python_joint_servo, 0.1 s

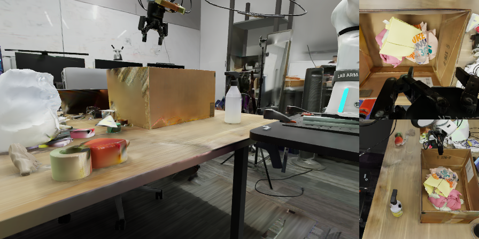R joints 39 34 -20 -73 10 116 15, 700 315 371, 16 6 -98, -8 100 5, 82. Camera -143 883 199, 74 -65 -18, -66 -75 0
arm.servo_j([0.677, 0.601, -0.345, -1.275, 0.167, 2.032, 0.263])
arm.gripper.move(0.082)

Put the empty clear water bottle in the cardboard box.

finish()
